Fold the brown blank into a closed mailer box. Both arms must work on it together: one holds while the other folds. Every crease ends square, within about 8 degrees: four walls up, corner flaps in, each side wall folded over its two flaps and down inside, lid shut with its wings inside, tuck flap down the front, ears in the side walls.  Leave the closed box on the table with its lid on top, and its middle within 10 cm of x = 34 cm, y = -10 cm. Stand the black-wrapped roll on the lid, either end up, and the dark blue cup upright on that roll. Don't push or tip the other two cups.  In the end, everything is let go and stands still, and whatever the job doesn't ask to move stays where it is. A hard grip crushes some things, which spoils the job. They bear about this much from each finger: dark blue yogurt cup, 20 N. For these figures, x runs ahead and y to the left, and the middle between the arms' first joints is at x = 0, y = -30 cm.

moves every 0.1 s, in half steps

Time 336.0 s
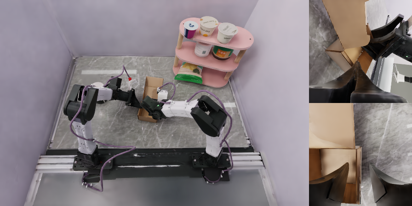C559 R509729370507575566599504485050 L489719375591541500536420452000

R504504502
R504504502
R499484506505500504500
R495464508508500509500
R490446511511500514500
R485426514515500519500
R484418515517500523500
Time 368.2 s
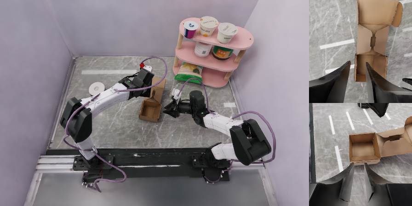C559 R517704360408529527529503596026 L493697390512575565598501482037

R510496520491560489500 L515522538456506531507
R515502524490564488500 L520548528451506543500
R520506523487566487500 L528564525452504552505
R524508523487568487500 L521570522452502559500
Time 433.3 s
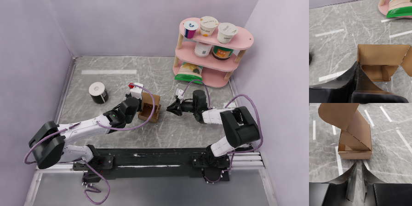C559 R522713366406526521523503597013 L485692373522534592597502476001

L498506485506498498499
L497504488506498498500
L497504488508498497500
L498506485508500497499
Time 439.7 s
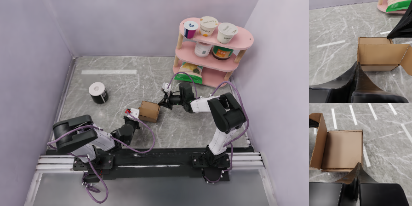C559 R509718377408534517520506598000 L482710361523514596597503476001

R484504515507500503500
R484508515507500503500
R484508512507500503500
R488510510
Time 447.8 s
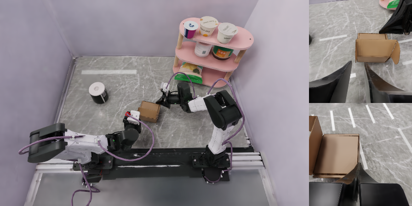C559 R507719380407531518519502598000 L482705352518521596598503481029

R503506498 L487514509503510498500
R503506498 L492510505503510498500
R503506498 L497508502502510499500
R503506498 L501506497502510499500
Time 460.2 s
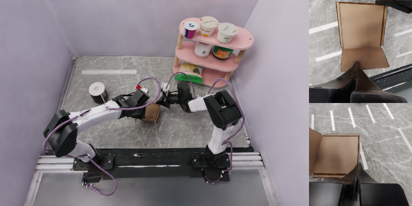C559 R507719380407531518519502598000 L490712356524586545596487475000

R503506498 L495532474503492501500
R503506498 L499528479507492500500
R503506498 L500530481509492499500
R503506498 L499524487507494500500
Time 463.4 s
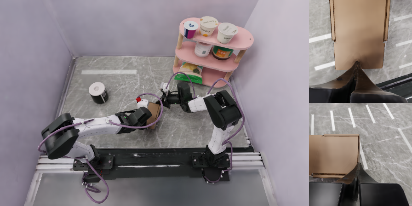C559 R507719380407531518519502598000 L492721351523577559597489477000

R503506498 L502526506510496508500
R503506498 L503524508509496506500
R503506498 L501524509509496506500
R503506498 L501522509510496505500
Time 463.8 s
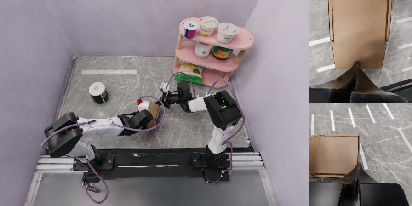C559 R507719380407531518519502598000 L492723351521575563597492477000

R503506498 L501518509508496505500
R503506498 L500514507505498504500
R503506498 L500510507
R503506498 L499510506
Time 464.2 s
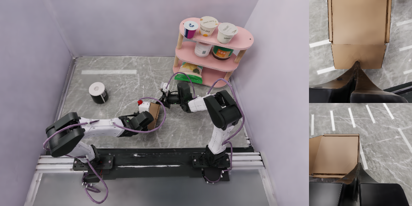C559 R507719380407531518519502598000 L493724351521573565597493477000

R503506498 L498510504
R503506498 L496512505
R503506498 L497512502
R503506498 L497506502
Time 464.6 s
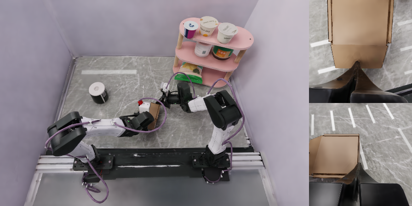C559 R507719380407531518519502598000 L492725352519574565597494477000

R503506498
R503506498
R503506498
R503506498
R503506498
R503506498
R503506498
R503506498 L504506502506500501500
R503506498 L506512506509500504500
R503506498 L506518510515498505500
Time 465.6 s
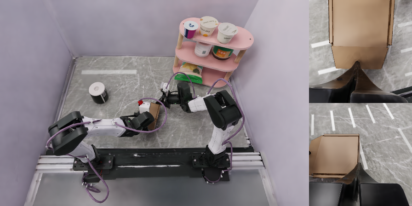C559 R507719380407531518519502598000 L493726353518572567598495478000

R503506498 L508524509517500508500
R503506498 L509522511519500507500
R503506498 L512516516520500506500
R503506498 L512512519521500503500
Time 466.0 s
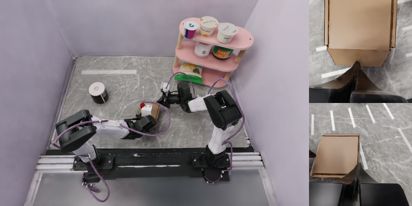C559 R507719380407531518519502598000 L494729354515568572598501479000

R503506498 L511510521521500503500
R503506498 L511508521520502501500
R503506498 L510506520519502500500
R503506498 L509502513514502500500
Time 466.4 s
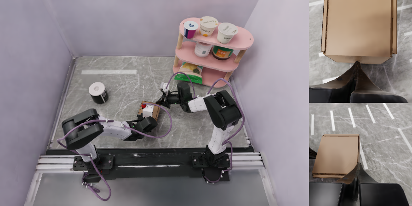C559 R507719380407531518519502598000 L494731357514562577598504479000

R503506498 L508500512512502500500
R503506498 L509500513511502498500
R503506498 L508502512511502498500
R503506498 L506504513512502500500
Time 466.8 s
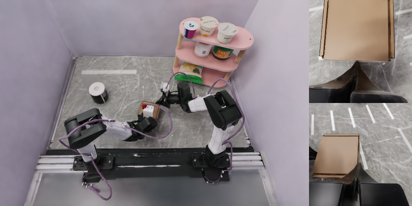C559 R507719380407531518519502598000 L495731359515558580598504479000

R503506498 L504504510507502500500
R503506498 L503500508
R503506498 L500500504
R503506498
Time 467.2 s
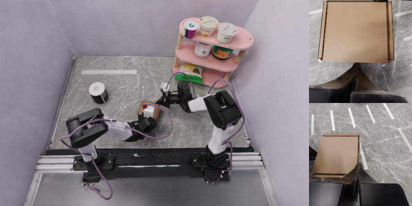C559 R507719380407531518519502598000 L496731360516556581597504478000

R503506498
R503506498
R503506498
R503506498
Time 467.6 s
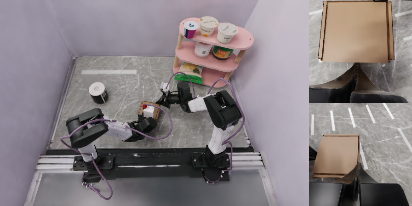C559 R507719380407531518519502598000 L496731360516556581597504478000

R503506498
R503506498
R503506498
R503506498
R503506498
R503506498
R503506498
R503506498
R503506498
R503506498 L502500503
R503506498 L501498497502498499500
R503506498 L499496491
R503506498 L497492481503500498500
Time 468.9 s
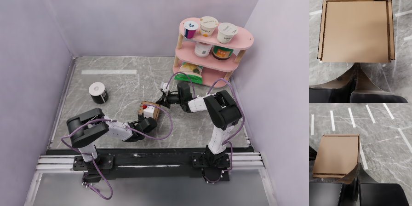C559 R507719380407531518519502598000 L496731360516556581597505477000

R503506498 L490490473506498498500
R503506498 L491486463505498497500
R503506498 L492478462506498494500
R503506498 L485454458519496488514
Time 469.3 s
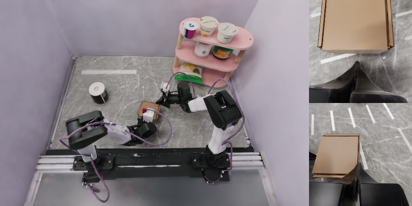C559 R507719380407531518519502598000 L495731355517553583597506476000

R503506498 L473446453527496490507
R503506498 L470452460527496490506
R503506498 L474448471527494487500
R503506498 L479450482525492487505
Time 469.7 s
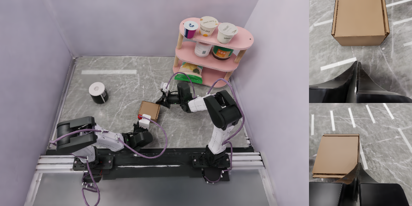C559 R507719380407531518519502598000 L491726348519543588597507476005

R503506498 L480452480524494489505
R503506498 L484456482521494489500
R503506498 L484462486518494491500
R503506498 L486472490515494493500
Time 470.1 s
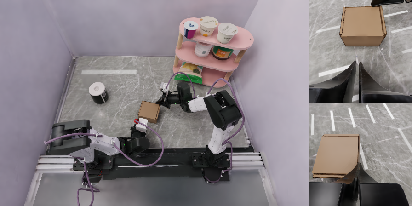C559 R507719380407531518519502598000 L489721345520533592597505477009

R503506498 L490478495510496496500
R503506498 L493484497505498497500
R503502498 L494488499
R503500498500500500500 L496490498
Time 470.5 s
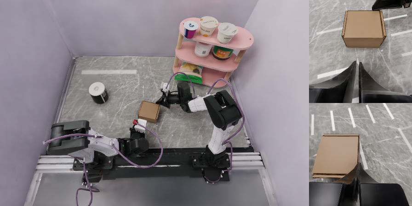C559 R507719380407531518519502598000 L489719344519531593598504478009

R503496498 L496492498
R503492498503500501500 L496492498
R503490501 L496494498
R503486501 L496498498
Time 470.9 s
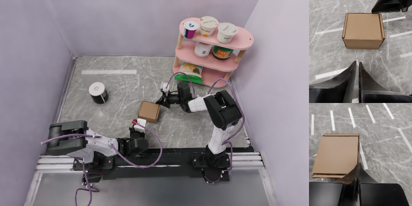C559 R507719380407531518519502598000 L489718344520530593598502479009

R503484501 L494504499
R503482501504500502500 L494506499
R503482501 L494506499
R503482501 L497504499
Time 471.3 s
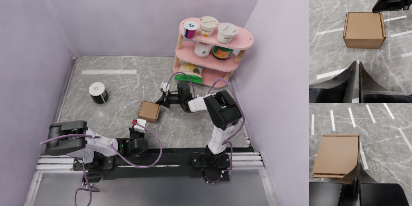C559 R507719380407532518519502598000 L488718344519530593598503479009

R503482501
R503482501
R503484501
R503484501506502501500
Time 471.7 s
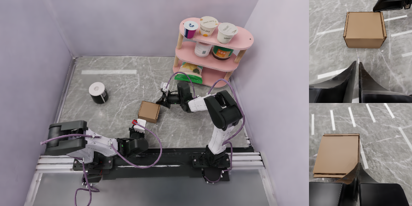C559 R507719379407532518520503598000 L488718344519530593598504479009

R502486503507502503500
R500486504507500503500
R499486506507500503500
R497486507507500503500
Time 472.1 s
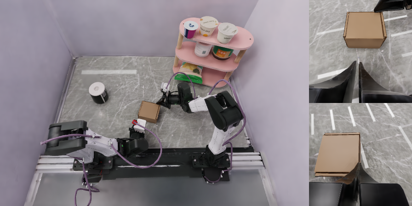C559 R507719379407533518520503598000 L488718344519530593598504479009

R497488507507500503500
R497488507507500503500
R497488507507500503500
R497488507505500504500
R497488507
R497484507507500503500 L493472504494506502514
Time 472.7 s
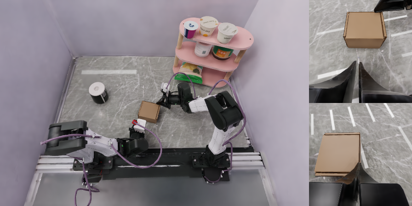C559 R507719379407533518520502598000 L488718344519530593598504479009

R495480508507500503500 L487444509488514503514
R495478508508500505500 L483432511486518504511
R495474508508500505500 L483426514481522507515
R495474508508500505500 L488434510477528517514
